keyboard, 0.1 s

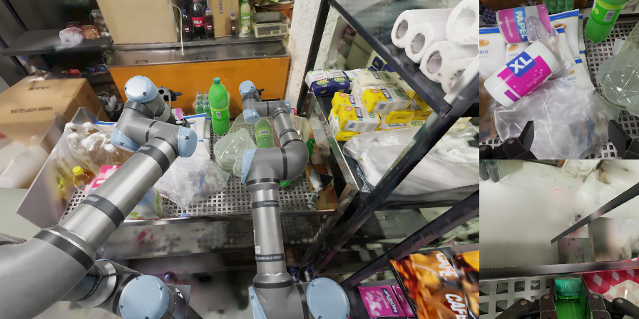R 119 885 1074, 31 89 34, 94 -33 1, 31. L -266 617 668, 0 91 42, 100 0 -1, 87. Camera 940, -1 76 65, 100 2 0

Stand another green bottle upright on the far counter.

R> r6 x30
